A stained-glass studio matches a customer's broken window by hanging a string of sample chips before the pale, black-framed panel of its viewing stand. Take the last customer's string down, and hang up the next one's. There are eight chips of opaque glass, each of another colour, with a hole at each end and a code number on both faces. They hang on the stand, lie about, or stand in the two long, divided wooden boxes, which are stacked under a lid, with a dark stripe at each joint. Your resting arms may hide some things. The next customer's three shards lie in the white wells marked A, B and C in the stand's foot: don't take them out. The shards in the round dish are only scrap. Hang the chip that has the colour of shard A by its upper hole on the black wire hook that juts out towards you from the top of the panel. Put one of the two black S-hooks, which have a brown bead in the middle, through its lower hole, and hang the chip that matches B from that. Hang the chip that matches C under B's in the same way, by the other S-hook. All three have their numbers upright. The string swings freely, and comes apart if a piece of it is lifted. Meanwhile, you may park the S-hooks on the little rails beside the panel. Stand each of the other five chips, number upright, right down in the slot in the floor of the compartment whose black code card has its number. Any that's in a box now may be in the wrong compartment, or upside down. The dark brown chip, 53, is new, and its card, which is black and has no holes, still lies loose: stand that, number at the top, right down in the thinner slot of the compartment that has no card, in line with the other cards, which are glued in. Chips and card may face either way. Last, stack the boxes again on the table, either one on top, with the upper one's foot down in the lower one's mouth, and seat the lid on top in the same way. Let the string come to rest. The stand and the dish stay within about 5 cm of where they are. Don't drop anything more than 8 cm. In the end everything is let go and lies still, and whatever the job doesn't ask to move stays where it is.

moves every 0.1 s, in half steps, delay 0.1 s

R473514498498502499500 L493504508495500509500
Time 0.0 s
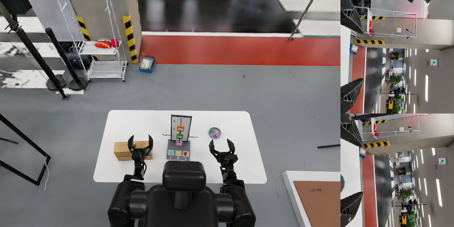C556 R582775396493499600599510507096e580767245 L456769400497491600600497503095e444768250

R446526495494504498500 L485508514487500518500
R451524495e521494497 L485500511491500513500e436492516
R451520495497500500467e535494499 L487496512493502515500e423488521
R439528494495500496467 L493506515487504521500
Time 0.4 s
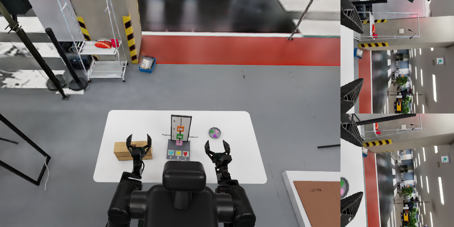C556 R575779395496501600600508504092e579767245 L453771402498499600600508502095e438768252

R423536491494500498471 L486504517487502521500
R427532492496502499484e508504509 L483502517487502521500
R429534494494504500500e518504516 L481502518486502522500e457494528
R423532494494500498500 L481498518489502522500e458494533
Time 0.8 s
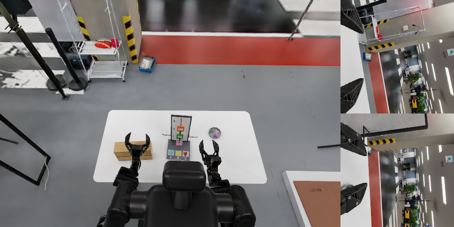C556 R561786394499505600600507500063e580767246 L450774405498510599597523499095e429766257

R423530494494500498500 L484500518489502522500
R427532495494502498500e496510523 L483504517486504522500
R427532495494502498500e505512528 L486500517486504519500
R423532494494500498500 L484498515486504519500
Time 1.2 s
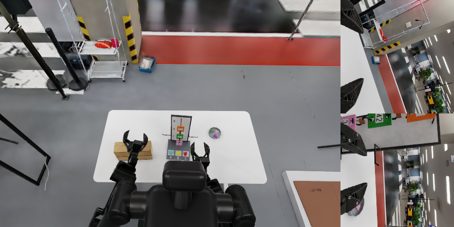C556 R548792393501509600600504498063e578769249 L446776408498520598593537494095e422765263

R424532492494502498500 L485500514487506521500
R426532494494504498500e487512534 L485500514487506521500
R427532495496502499500e496514541 L488502511486506519500
R423530497497500497500 L489500512486508519500
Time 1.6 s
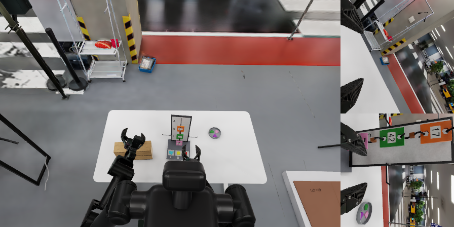C556 R532800391505513599600502495063e574771255 L442778411498532595585550485095e414762272

R427530495494502498500 L489500512486508519500
R426530494493502499500e477510538 L487502512482510521500
R429530494494502498500e483510547 L485504511479512524500
R449518498 L489496509487508518500
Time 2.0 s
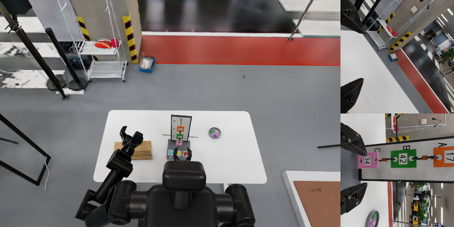C556 R519806390507517598600500493063e570773261 L439779412498544590576559472095e407757282

R476504500 L493498505486508517500
Re525504527 L492508501477512520500
Re535504533 L487500502475516523500
R496496502 L487500499475518523500
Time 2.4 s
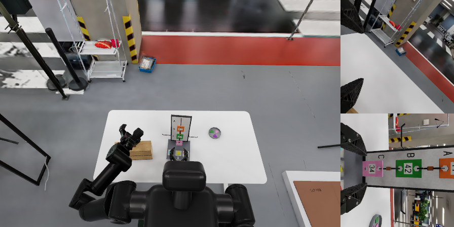C556 R518806390507517598600500493063e572774266 L437781412500559581564562455095e399747292

R494496500 L488500495475518523500
Re526502528 L488502492473516522500
R504504498e534502537 L491500489472516520500
R500496503 L493498486471518518500
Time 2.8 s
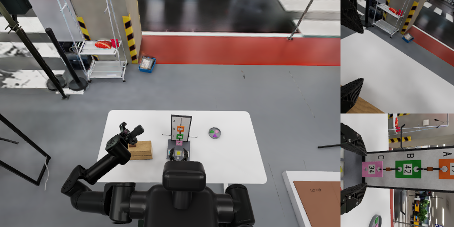C556 R518806390507517598600500493063e575774269 L436783409500575567549558435095e393734303

L495496482473518516500
L493496478471518515500
Re526500534 L497496473470520513500
Re527500536 L497496470470518513500
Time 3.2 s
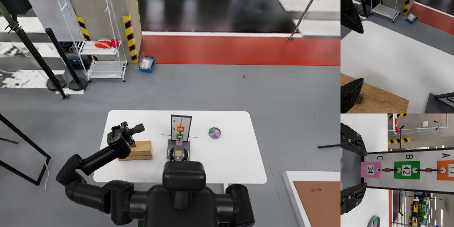C556 R518807389507518598600500492063e577774271 L436783403501586551535547419095e391723309

R497496503 L499496467470518511500
L502496464468520509500
R501504498 L500494463469518508500
R501504498e517498526 L503496460471516506500
